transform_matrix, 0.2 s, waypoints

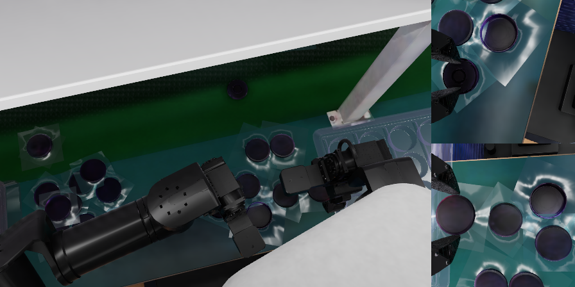R 253 -208 48, 0 0 -100, 100 -1 0, 63. L 275 28 26, 0 0 -100, -25 97 0, 37. Camera 158 66 888, 29 -7 -95, -23 -97 0
right matrix: 0.008 1.000 -0.005 0.253 1.000 -0.008 -0.001 -0.208 -0.001 -0.005 -1.000 0.048; gripper: 0.063
left matrix: -0.967 -0.255 0.002 0.275 -0.255 0.967 -0.001 0.028 -0.002 -0.002 -1.000 0.026; gripper: 0.037

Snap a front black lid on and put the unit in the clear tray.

right gripper: 0.049
left matrix: -0.967 -0.254 0.002 0.274 -0.254 0.967 0.000 0.028 -0.002 -0.001 -1.000 0.025; gripper: 0.044
